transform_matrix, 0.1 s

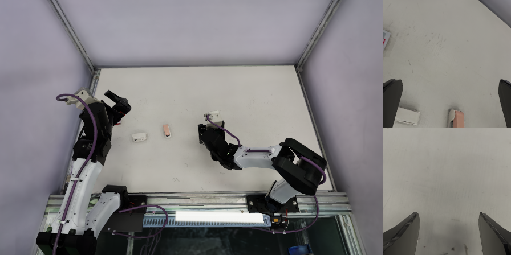R 303 -55 83, 92 15 -36, 16 -99 2, 55. L 307 304 261, 92 20 -34, 35 -80 49, 88. Camera -161 10 946, 48 1 -88, 0 -100 -1
right matrix: 0.353 0.164 0.921 0.303 0.076 -0.986 0.147 -0.055 0.933 0.018 -0.360 0.083; gripper: 0.055
left matrix: 0.171 0.349 0.922 0.307 0.570 -0.798 0.196 0.304 0.804 0.492 -0.335 0.261; gripper: 0.088

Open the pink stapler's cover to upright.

right matrix: 0.336 0.171 0.926 0.291 0.070 -0.985 0.157 0.023 0.939 0.012 -0.343 0.091; gripper: 0.054
